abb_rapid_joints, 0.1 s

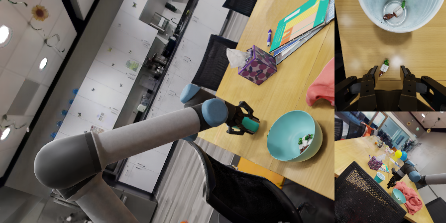R joints -196 -62 112 -139 -90 -72, 567 -18 89, 0 0 -100, 83 -55 0, 39. Camera 74 -546 568, 57 79 -21, 23 -40 -89
MoveAbsJ [-195.6,-62.4,112.0,-139.4,-89.8,-72.0], vmax, fine, tool0;
g_MoveTo 38.7;

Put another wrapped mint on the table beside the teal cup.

MoveAbsJ [-195.8,-62.7,112.1,-139.3,-89.8,-72.3], vmax, fine, tool0;
g_MoveTo 38.8;
